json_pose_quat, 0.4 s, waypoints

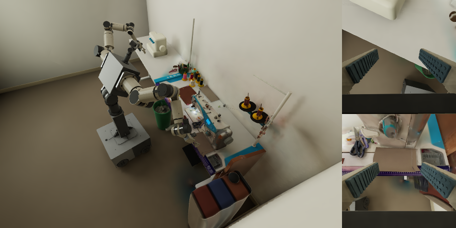R 392 -833 134, 61 -12 -78, -19 -98 0, 76. L 639 470 208, 41 11 -91, 26 -97 0, 76. Base. Head -46 47. Camera -162 -1273 1254, 37 53 -76, 82 -57 0
{"right": {"position": [0.392, -0.833, 0.134], "rotation": [0.032, 0.940, -0.092, 0.327], "gripper": 0.076}, "left": {"position": [0.639, 0.470, 0.208], "rotation": [0.030, -0.968, -0.127, -0.215], "gripper": 0.076}, "base": [0.000, 0.000, 0.000], "head": [-0.798, 0.820]}

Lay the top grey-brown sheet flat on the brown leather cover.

{"right": {"position": [0.447, -0.883, 0.054], "rotation": [0.028, 0.944, -0.093, 0.317]}, "head": [-0.796, 0.820]}
